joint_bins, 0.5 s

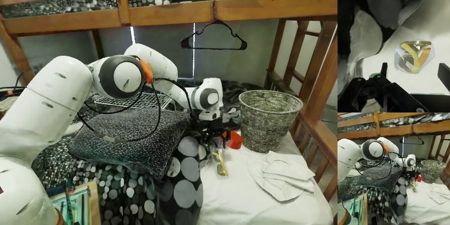R joints 28 49 -16 -79 -4 121 129, 687 138 99, -5 -28 -96, 94 -35 5, 75. Camera 241 -357 669, 33 81 -48, 91 -41 -6

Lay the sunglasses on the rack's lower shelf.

126 137 128 127 129 139 129 215
